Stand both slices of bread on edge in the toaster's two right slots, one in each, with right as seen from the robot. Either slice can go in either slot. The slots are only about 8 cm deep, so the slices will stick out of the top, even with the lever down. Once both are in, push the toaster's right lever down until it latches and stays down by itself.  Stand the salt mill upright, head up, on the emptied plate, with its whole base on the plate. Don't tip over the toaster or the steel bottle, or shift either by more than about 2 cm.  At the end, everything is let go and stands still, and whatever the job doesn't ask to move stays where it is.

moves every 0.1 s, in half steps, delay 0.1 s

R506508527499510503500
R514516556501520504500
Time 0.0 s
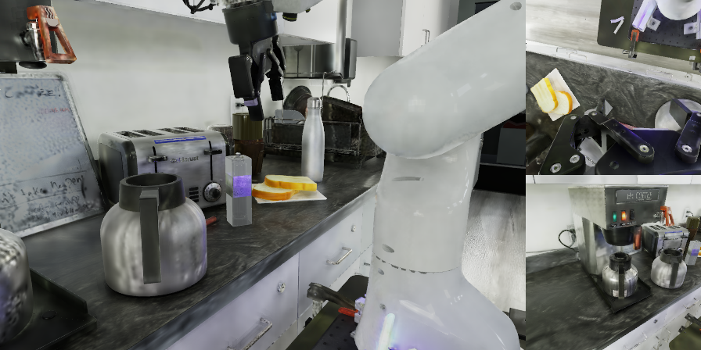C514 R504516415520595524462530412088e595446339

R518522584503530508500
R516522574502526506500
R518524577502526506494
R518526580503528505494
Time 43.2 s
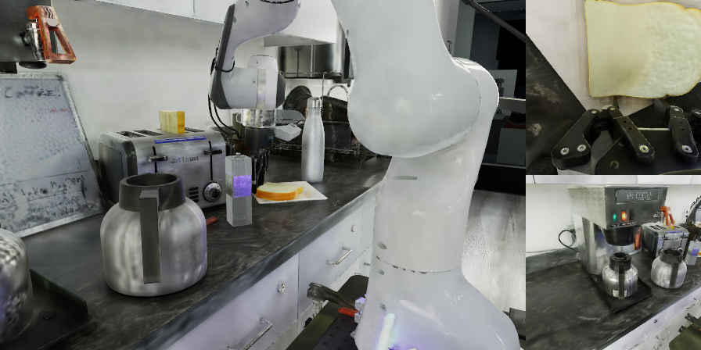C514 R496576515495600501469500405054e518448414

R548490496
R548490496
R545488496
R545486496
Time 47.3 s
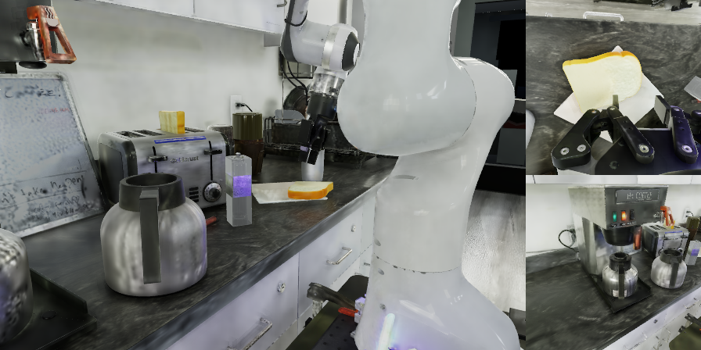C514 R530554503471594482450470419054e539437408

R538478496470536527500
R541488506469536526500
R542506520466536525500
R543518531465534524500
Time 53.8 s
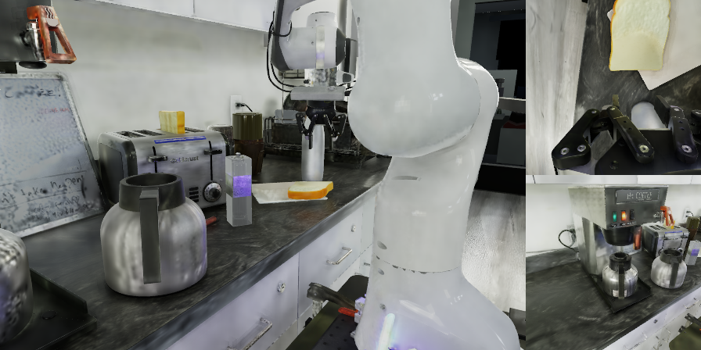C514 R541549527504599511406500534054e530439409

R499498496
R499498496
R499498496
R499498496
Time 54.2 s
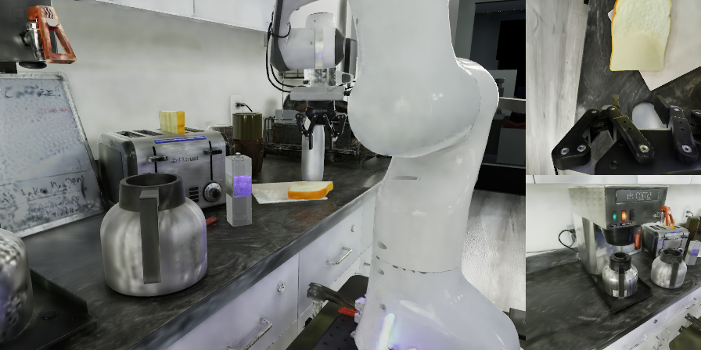C514 R542549527505599510406501534054e530440409

R498498497
R498498497
R498498497
R498498497
R498498497
R498498497
R498498497
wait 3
R501502497
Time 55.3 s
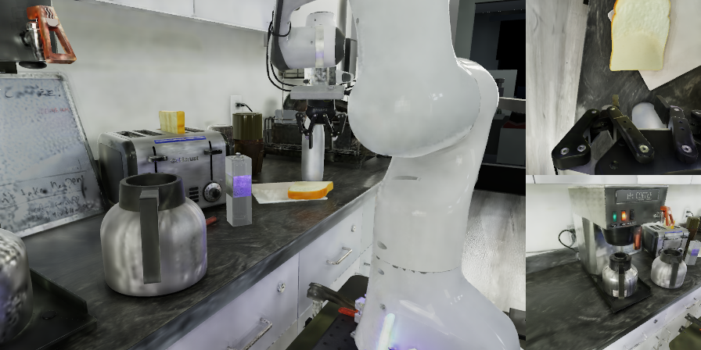C514 R541549527504599510406501534054e530440409

R501504497
R501504497
hold
hold
hold
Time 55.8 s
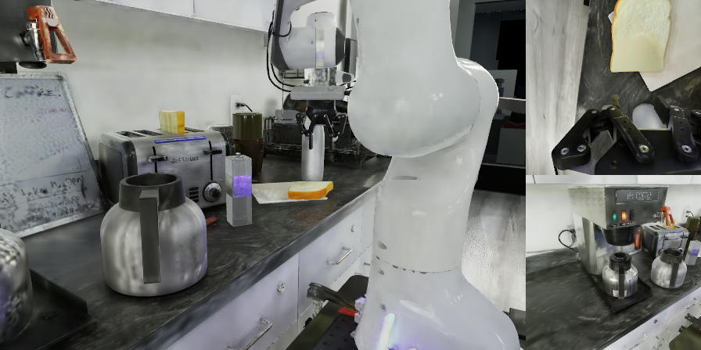C514 R542549526504599510406501534054e530440409

hold
R497530507492500503500
R497560509483500507500
R499570513481500508500
R502584525478500507500
R502586532479498505500
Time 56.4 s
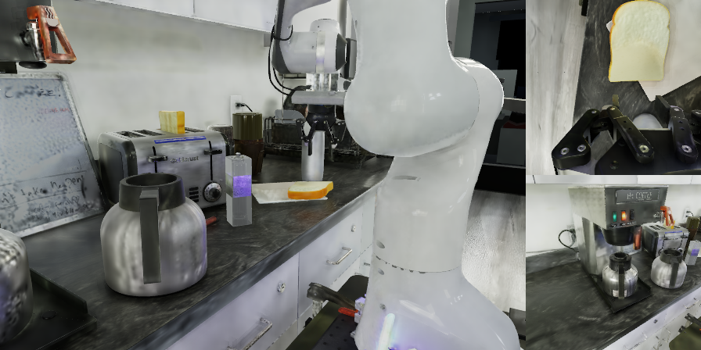C514 R541556524499600502406498534054e530443413

R501582533481498503500
R500574532486498500500
R499566527492500498500
R497556524
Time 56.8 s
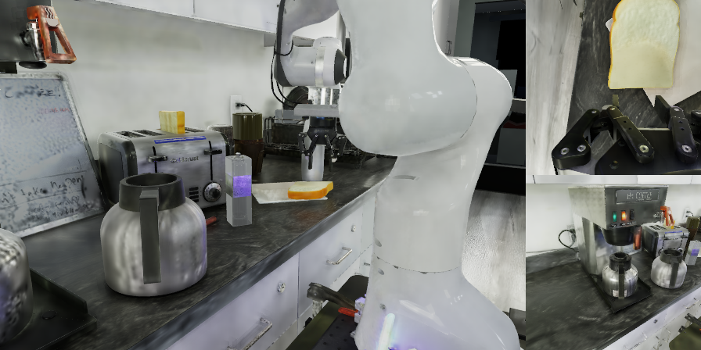C514 R541566526497600495406499534054e528449421

R496546519
R499534520
R502530521
R502530521
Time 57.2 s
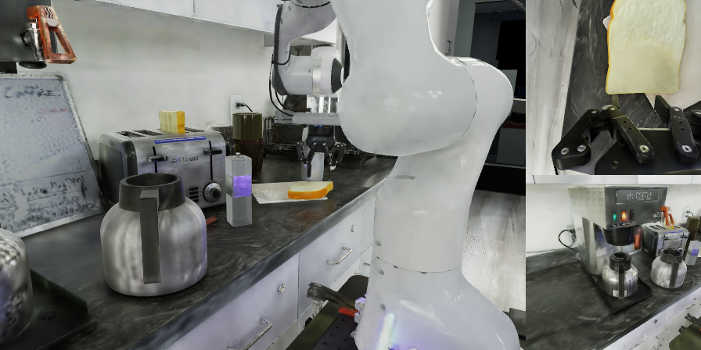C514 R540570525497600493406500534054e527451423

R503534522
R503536522
R504536524
R504532524
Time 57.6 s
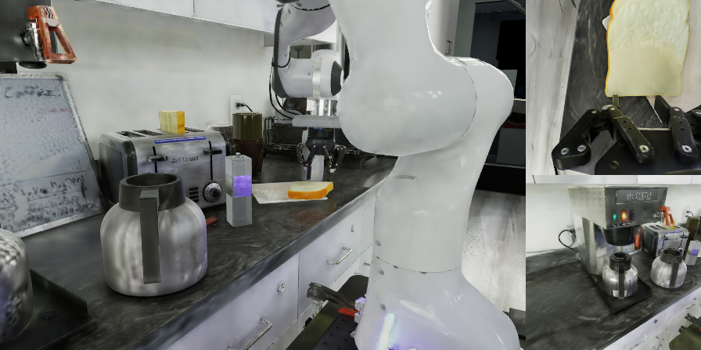C514 R540572525497600492406499534054e527452424

R504526524
R502522525
R502520525
R502520525
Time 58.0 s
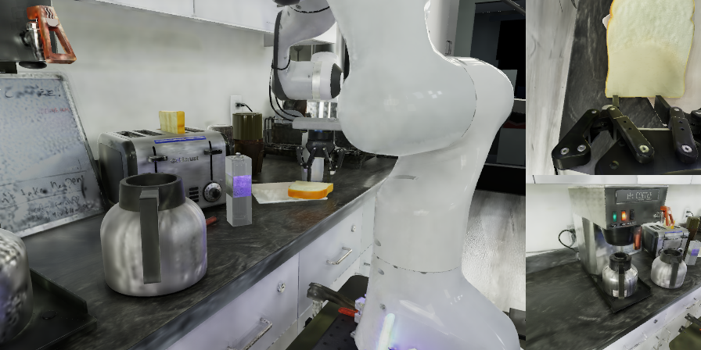C514 R540573525497600493406499534054e526453425

R505518521
R505516514
R503508508
hold
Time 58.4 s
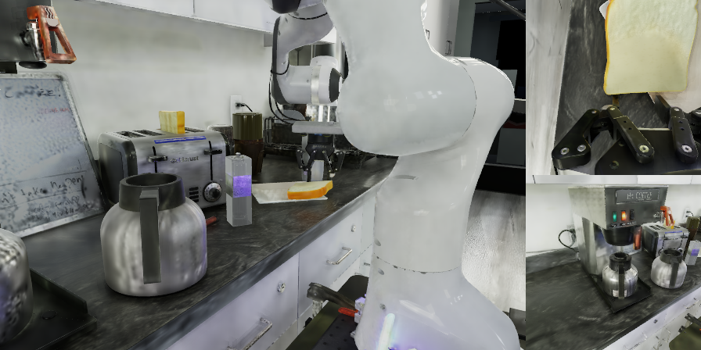C514 R541576528498600494406500534054e526455426

R500496500
R501498497
R499498496
R499498496
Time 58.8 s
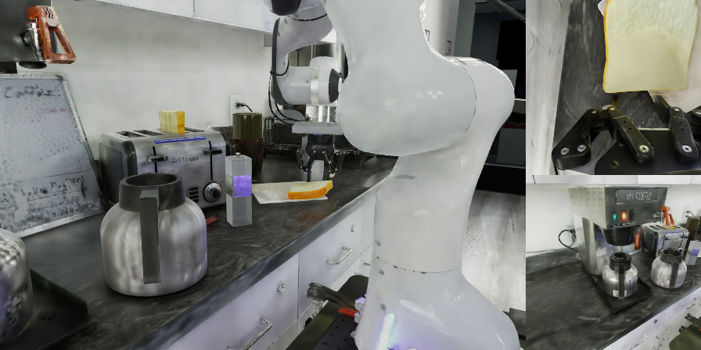C514 R541576528498600494406500534054e525455427

R499498496
R499498496
R499498496
R499498496
R499498496
R499498496
R499498496
R499498496
R499498496
R499498496
R499498496
R499498496
R499498484498504501500
R497498471498510501500
R501498458498522501500
R504498452500532500500
R504498449502540499500
R504498449502542499500
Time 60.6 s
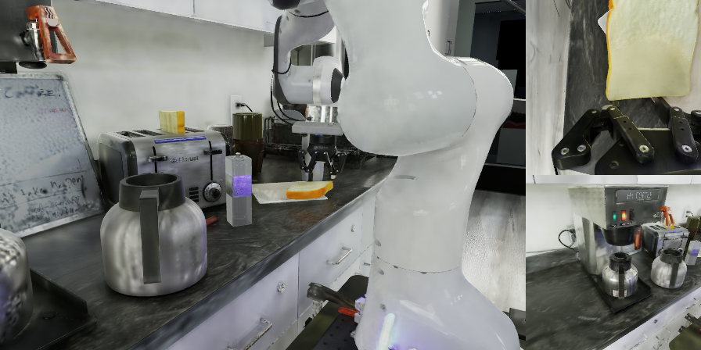C514 R541576524496600493410499543054e526453425

R500496461502532499500
R500496464501530497500
R499496470501528497500
R498496472503528498500
